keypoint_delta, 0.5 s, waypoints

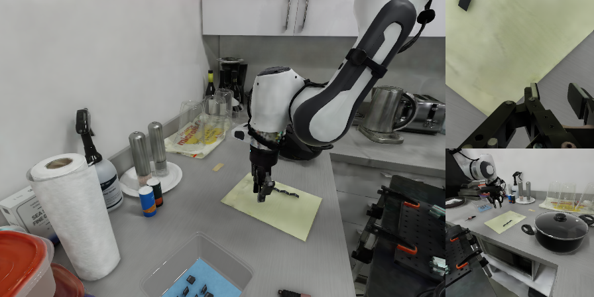R 108 407 487, 0 100 1, 15 2 -99, 38. Camera 495, 1 47 88, 100 -1 0

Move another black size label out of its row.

R606527603532501488470500505
